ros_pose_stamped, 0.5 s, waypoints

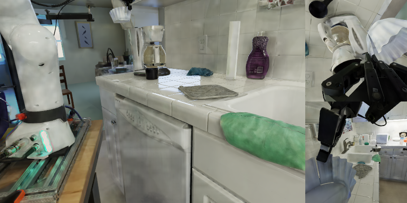R 316 492 395, 12 52 -85, -74 61 27, 2. Camera 271 -630 185, 13 95 -29, 99 -14 -5
pose: {position: {x: 0.3165, y: 0.4918, z: 0.3946}, orientation: {x: -0.380, y: 0.883, z: 0.222, w: 0.162}}
gripper: {position: 0.0023}

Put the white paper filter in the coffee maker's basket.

pose: {position: {x: 0.4242, y: 0.5376, z: 0.4103}, orientation: {x: -0.080, y: 0.961, z: 0.163, w: 0.209}}
gripper: {position: 0.0000}
